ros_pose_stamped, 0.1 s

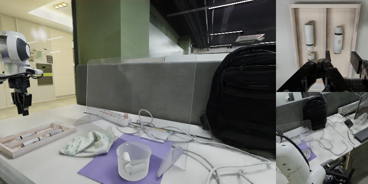R 377 409 140, 1 -1 -100, 2 100 -1, 42. Camera 83 -337 327, 88 45 -14, 46 -89 1
pose: {position: {x: 0.3768, y: 0.4091, z: 0.1404}, orientation: {x: 0.010, y: 1.000, z: -0.004, w: 0.005}}
gripper: {position: 0.0416}

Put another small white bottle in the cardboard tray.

pose: {position: {x: 0.3636, y: 0.3829, z: 0.1800}, orientation: {x: 0.000, y: 1.000, z: -0.001, w: 0.000}}
gripper: {position: 0.0418}
